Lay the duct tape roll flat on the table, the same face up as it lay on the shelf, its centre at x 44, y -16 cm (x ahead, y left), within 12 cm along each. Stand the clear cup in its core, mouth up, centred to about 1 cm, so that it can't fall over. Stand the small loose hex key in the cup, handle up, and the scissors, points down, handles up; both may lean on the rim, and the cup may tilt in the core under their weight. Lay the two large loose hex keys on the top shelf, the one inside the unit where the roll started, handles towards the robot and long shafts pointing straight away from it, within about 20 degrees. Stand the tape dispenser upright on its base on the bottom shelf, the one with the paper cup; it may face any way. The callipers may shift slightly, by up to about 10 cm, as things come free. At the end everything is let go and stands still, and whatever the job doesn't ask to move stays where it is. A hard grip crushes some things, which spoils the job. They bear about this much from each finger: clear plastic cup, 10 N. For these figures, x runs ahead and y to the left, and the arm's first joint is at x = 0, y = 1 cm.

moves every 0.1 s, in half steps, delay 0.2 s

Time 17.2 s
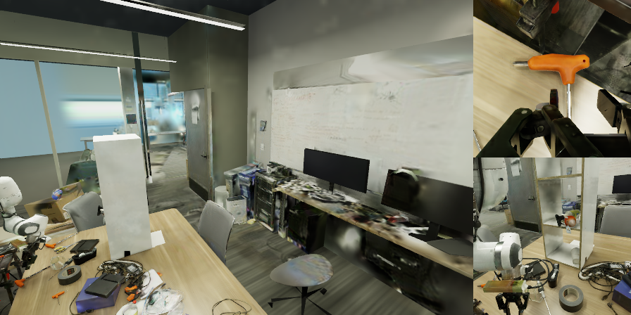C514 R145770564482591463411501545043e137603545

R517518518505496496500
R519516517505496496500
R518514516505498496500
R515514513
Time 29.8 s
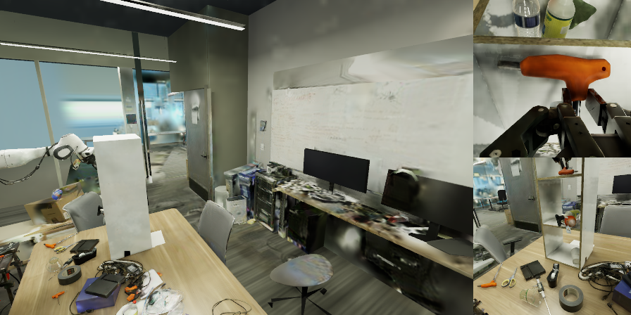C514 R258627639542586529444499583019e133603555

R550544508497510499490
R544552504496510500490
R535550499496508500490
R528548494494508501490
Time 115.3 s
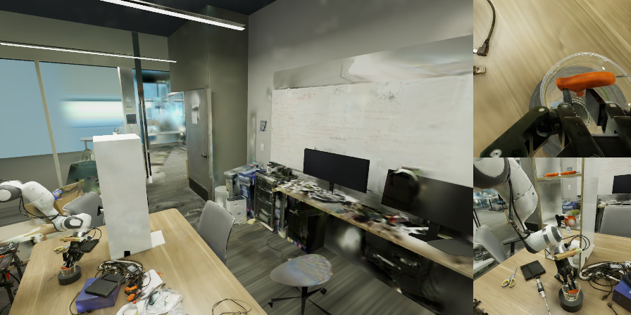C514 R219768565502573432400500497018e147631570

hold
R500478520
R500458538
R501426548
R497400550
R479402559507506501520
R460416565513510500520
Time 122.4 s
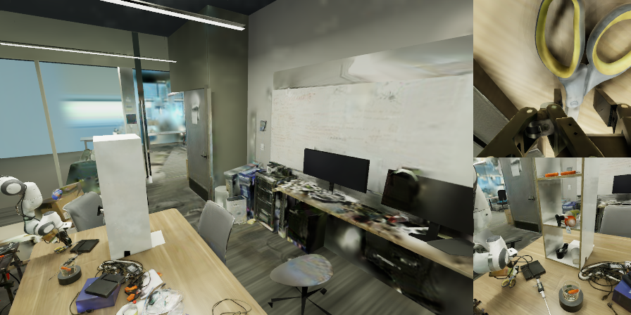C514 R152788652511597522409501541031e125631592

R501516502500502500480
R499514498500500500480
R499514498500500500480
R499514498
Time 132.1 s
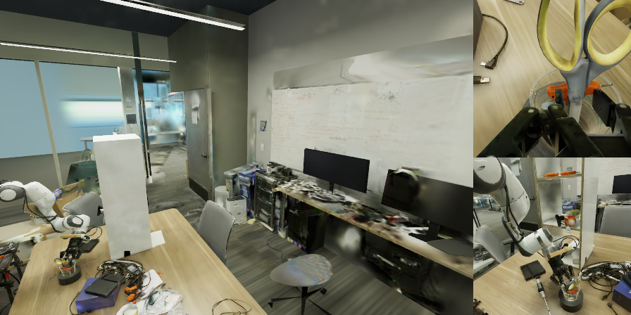C514 R216764564512557419401499485029e144634576

hold
hold
hold
hold
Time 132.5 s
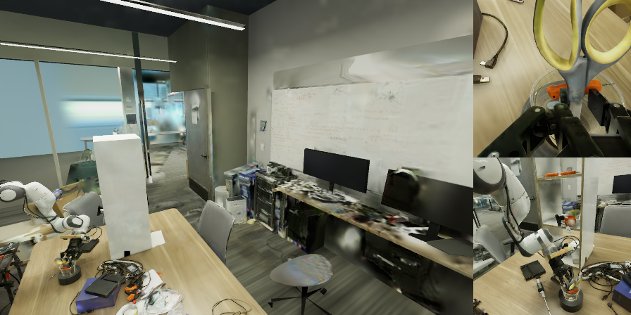C514 R216765564512557419401500485024e145634576

hold
hold
R498496501
R500496500
R501496502
R501496502
R501496502
R501496502
R500496500
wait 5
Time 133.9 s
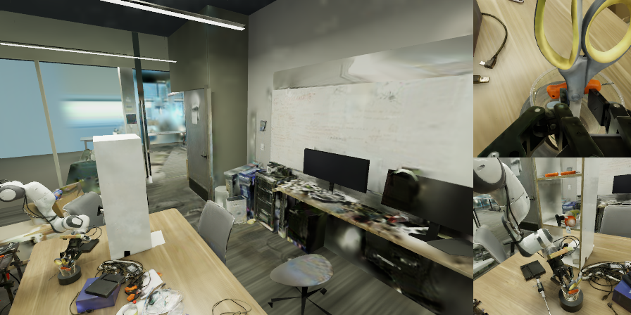C514 R216765564512557419401500485024e144633576

R498486519500500500509
R494472538500500500509
R492444550500500500534
R492420553498502501527
R491400546496502502525
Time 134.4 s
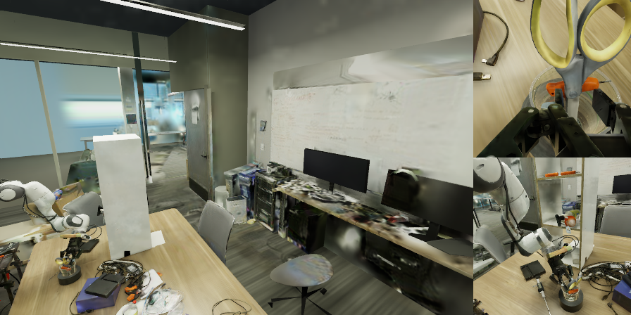C514 R215763567513558420401500484034e144632576

R489390538497504504516
R488404526498504505507
R483420517499504507500
R481452507498504510500
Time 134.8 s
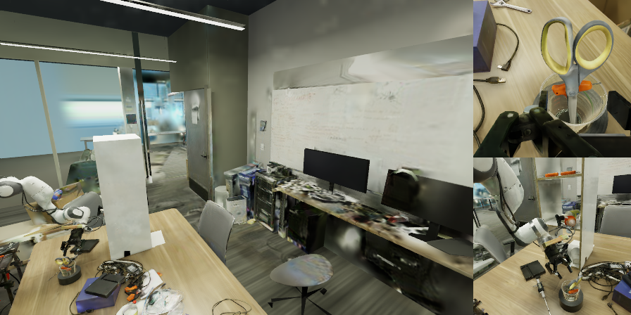C514 R216750574515557419401503484061e140626576

R478478501498502510500
R479494499499502512500
R480502500499502512500
R483500501498502510500
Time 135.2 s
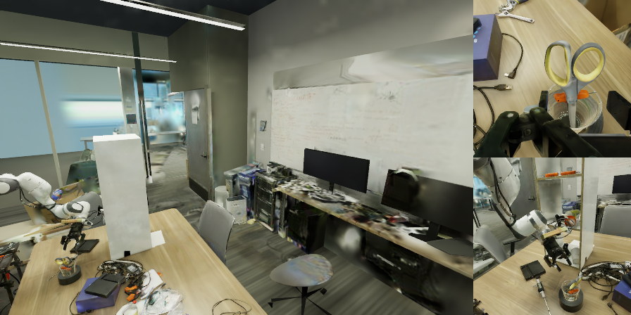C514 R216742575515557420401504484061e138621574

R486500502498502510500
R490498502499502507500
R495498503
hold
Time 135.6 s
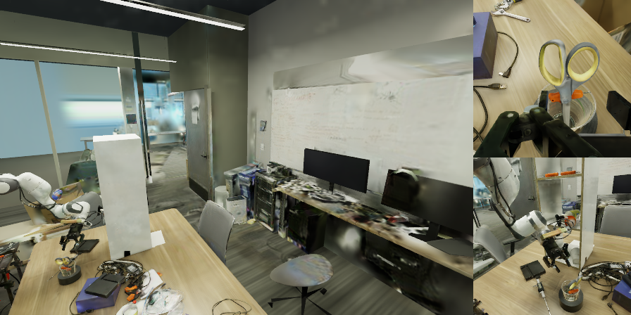C514 R214742575513557419401501484061e138621574

R504496500
R507496501
R507498501
R504500500
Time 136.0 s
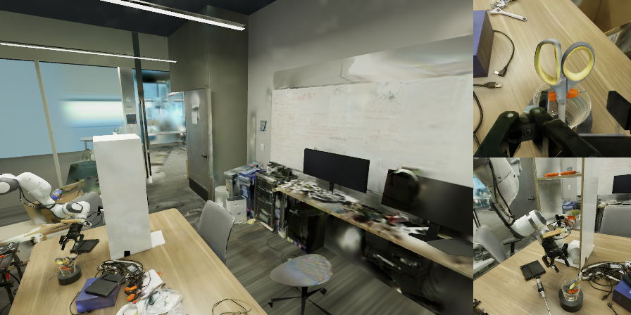C514 R213742575512558419401499485061e137621575

hold
hold
hold
R500504500
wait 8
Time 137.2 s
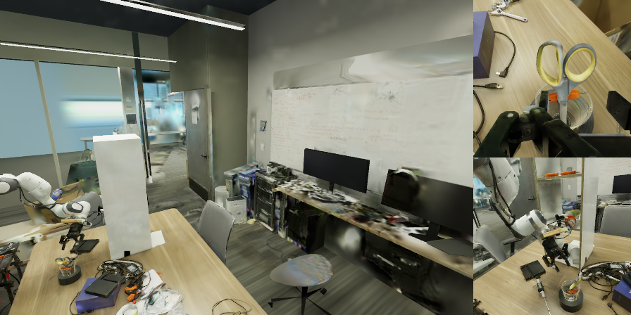C514 R214741575512557419401499485061e137621575

hold
hold
hold
hold
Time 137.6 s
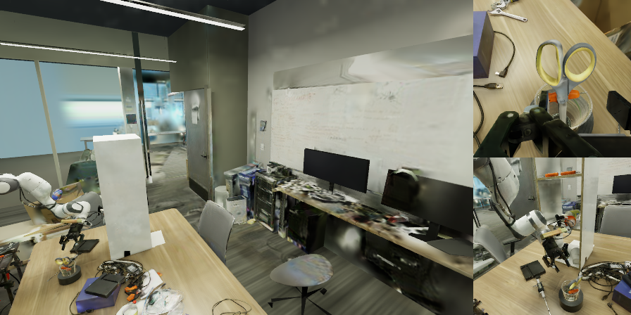C514 R214742575512557419401499485061e137621575

hold
hold
hold
hold
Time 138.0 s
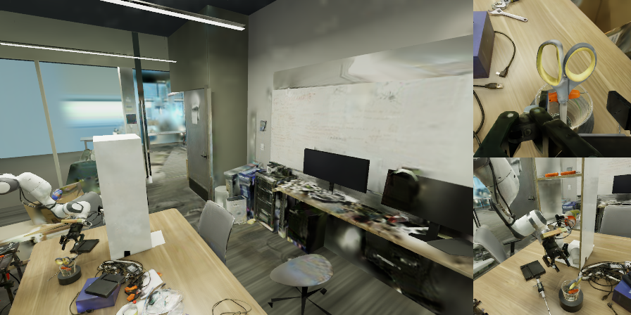C514 R214742575512557419401499485061e137621575

hold
hold
hold
hold
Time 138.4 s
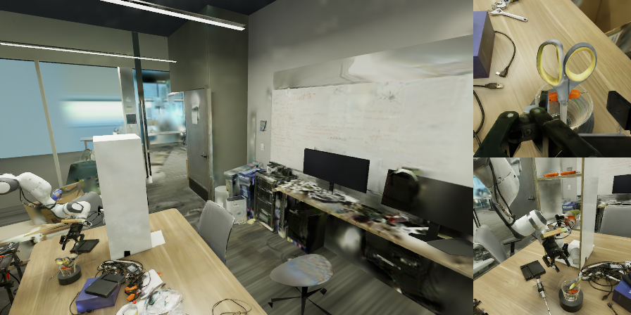C514 R214742575512557419401499485061e137621575

done
